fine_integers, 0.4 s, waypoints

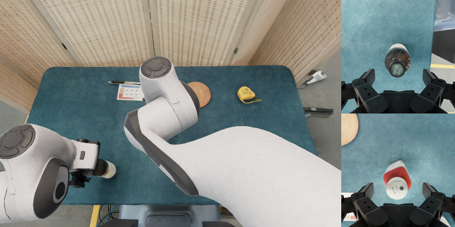R 477 33 198, 1 0 -100, -100 -1 -1, 85. L 299 279 204, -1 0 -100, -100 -2 1, 83. Camera 225 -6 852, 39 2 -92, 2 -100 -1
47688,3323,19779,-22270,22106,-125,8491,29851,27875,20352,22434,-21880,-89,8258

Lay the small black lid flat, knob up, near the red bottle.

50006,-7965,20749,-26820,16354,5,8500,29440,35854,27003,22496,-21958,4,8500
